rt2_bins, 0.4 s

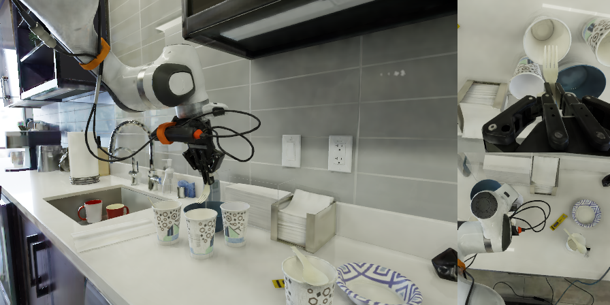R 584 86 201, 29 4 -96, -13 99 0, 12. Camera 106 -423 345, 74 67 -10, 67 -74 -1

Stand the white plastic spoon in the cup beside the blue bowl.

0 128 128 128 128 128 128 255
